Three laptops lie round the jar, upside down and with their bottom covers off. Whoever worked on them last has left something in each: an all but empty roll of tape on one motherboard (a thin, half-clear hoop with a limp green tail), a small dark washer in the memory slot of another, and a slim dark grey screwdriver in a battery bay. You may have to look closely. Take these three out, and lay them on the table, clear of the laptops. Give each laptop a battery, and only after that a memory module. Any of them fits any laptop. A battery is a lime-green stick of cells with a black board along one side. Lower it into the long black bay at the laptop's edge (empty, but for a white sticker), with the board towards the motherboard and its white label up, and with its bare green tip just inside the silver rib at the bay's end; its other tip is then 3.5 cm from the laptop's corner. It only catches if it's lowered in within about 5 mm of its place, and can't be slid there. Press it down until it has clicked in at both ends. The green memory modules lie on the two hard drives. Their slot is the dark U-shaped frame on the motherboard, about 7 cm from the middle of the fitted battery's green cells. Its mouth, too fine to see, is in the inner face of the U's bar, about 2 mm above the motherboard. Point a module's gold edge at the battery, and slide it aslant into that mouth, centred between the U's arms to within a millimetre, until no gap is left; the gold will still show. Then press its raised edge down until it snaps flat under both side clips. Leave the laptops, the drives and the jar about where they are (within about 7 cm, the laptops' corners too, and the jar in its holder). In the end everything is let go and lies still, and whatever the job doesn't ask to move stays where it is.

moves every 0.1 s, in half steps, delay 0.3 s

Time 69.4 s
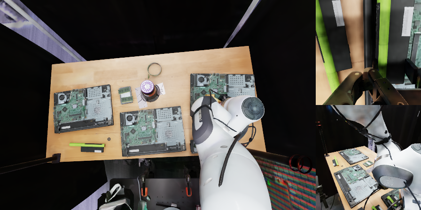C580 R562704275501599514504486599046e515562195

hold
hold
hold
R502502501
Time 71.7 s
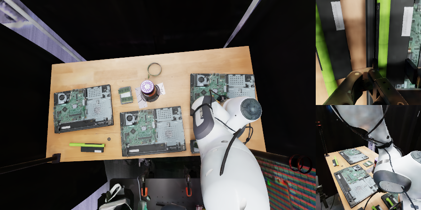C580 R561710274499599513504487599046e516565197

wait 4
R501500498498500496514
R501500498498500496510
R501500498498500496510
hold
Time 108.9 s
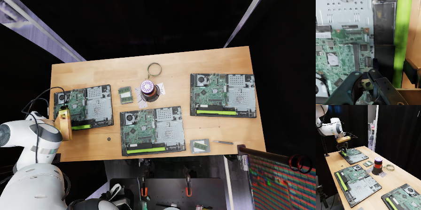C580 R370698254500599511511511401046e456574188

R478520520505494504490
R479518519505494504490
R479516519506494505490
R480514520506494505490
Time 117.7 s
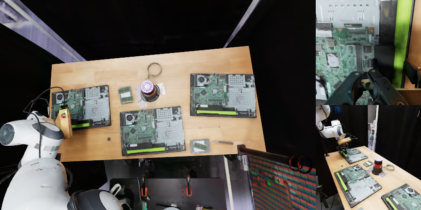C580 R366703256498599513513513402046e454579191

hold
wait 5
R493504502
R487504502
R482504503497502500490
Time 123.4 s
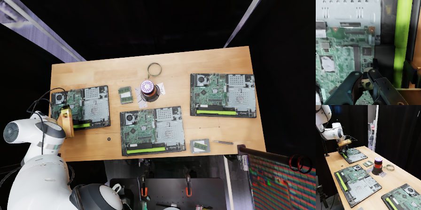C580 R364709256498599511513511401046e451583192

hold
hold
hold
R502492504
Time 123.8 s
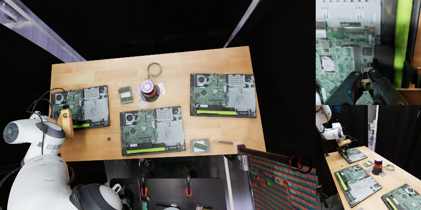C580 R364709256497599511513512402046e451583192

R503484503
R502478501
R500470503
R494466500
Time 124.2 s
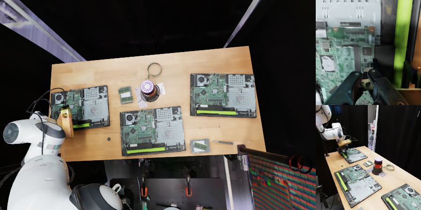C580 R363708256497599512513512402046e451583192

R490460499
R493462499
R497466500
R503470500
R508474499
R514482496498500493490
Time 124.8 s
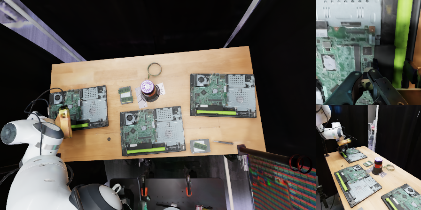C580 R362707256496599512512513402046e451583192

R518488494498500493490
R516490493498500493490
R512494495
R508496496
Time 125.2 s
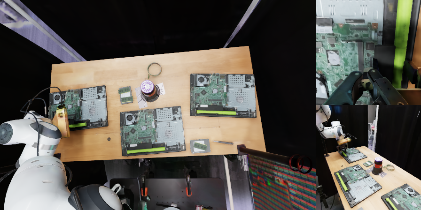C580 R360704257495599513512513402046e451583192

R504500495
R503502497
R501502496
R501502496
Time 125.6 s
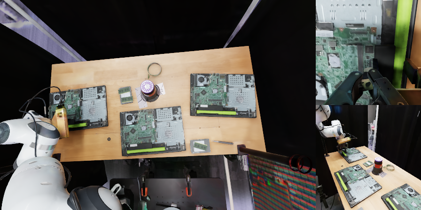C580 R362703257498599512512512402046e452582191

hold
hold
hold
hold
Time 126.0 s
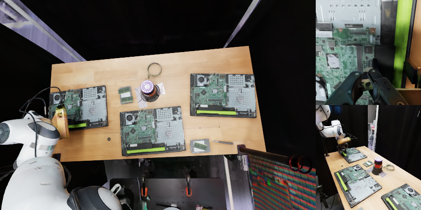C580 R362703256498599512513512402046e452582191

hold
R493500502
R487500502
R482500503
R479500503499500502490
R482500506
R485502505
R489504507
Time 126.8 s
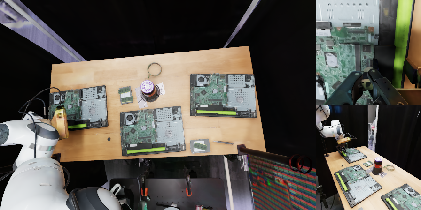C580 R361703255498599512513512402046e451582191

R489506507
R489506507
R489506507
R488506505
R489508504
R492510501
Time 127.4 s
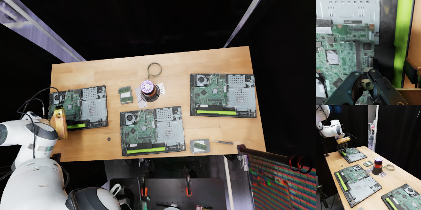C580 R361702255498599512513512402046e451582191

R493508499
R496504499
hold
hold
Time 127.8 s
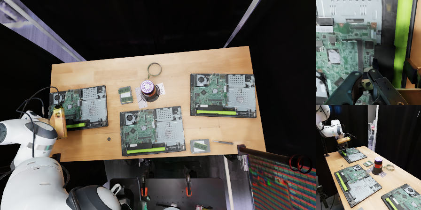C580 R360703256498599512513512402046e451583191

hold
hold
hold
hold
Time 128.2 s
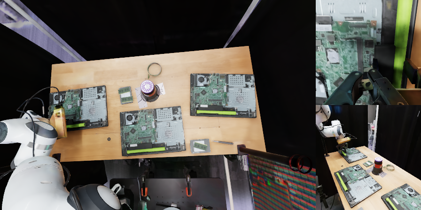C580 R359704256497599511512512401046e450584191

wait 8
R503500500
R502502501498500499490
R502506501
R499510502
R497514503
R497520503
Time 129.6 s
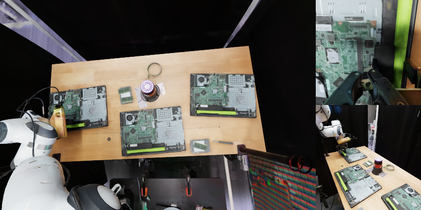C580 R359704256498599511513511401046e450584191

R497526503
R496532505
R497536503
R497536503
R497534503
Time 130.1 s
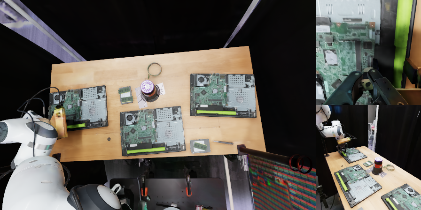C580 R360705256498599510513511401046e450584192

R496538499
R495540496
R498542496
R500546494
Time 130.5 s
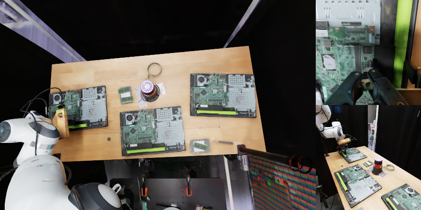C580 R361706256499600510513510401046e450585192

R501550493
R501548493
R501548493
R494520500
